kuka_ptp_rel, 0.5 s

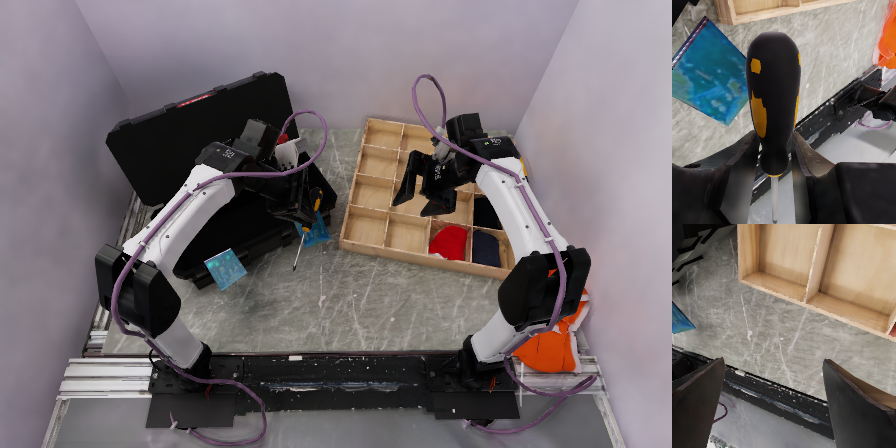R joints 9 94 91 -64 -23 22, 326 -172 206, 29 45 -84, -6 -87 -49, 74. L joints -26 94 91 -58 31 -22, 283 56 226, 15 -65 -75, -27 -76 60, 25. Camera -178 11 956, 52 -2 -86, -1 -100 1

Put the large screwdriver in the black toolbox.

R: PTP_REL {A1 -3.25, A2 0.24, A3 -3.85, A4 2.80, A5 12.17, A6 -3.82}
R: GRIP(83.4)
L: PTP_REL {A1 1.73, A2 2.98, A3 6.96, A4 -8.23, A5 -7.01, A6 13.66}
L: GRIP(0.0)
